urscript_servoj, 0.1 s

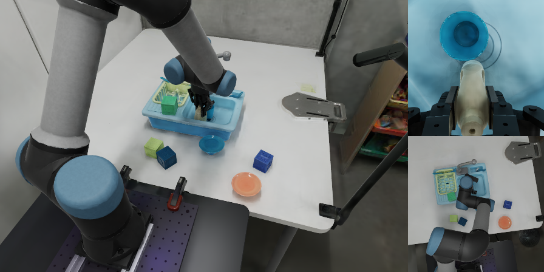R joints -200 -56 112 -145 -90 13, 571 -60 102, 0 0 -100, -53 -85 0, 23. Camera -228 -294 792, 68 19 -71, 26 -96 0
servoj([-3.4831, -0.9795, 1.9505, -2.5371, -1.5687, 0.2209])
rq_move(185)

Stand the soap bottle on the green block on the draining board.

servoj([-3.4846, -1.0073, 1.9462, -2.5048, -1.5687, 0.2202])
rq_move(254)
